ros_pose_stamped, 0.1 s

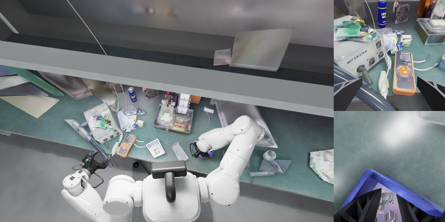R 275 -244 23, -1 0 -100, 79 62 0, 22. L 258 421 212, 76 -29 -58, -35 -94 1, 90. Camera -42 0 1273, 49 -1 -87, -6 -100 -2
right_pose: {position: {x: 0.2746, y: -0.2435, z: 0.0225}, orientation: {x: -0.438, y: -0.899, z: 0.001, w: 0.003}}
right_gripper: {position: 0.0217}
left_pose: {position: {x: 0.2579, y: 0.4209, z: 0.2121}, orientation: {x: 0.876, y: -0.155, z: 0.449, w: 0.084}}
left_gripper: {position: 0.0898}

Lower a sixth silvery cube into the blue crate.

right_pose: {position: {x: 0.2750, y: -0.2433, z: 0.0226}, orientation: {x: -0.438, y: -0.899, z: 0.001, w: 0.003}}
right_gripper: {position: 0.0292}
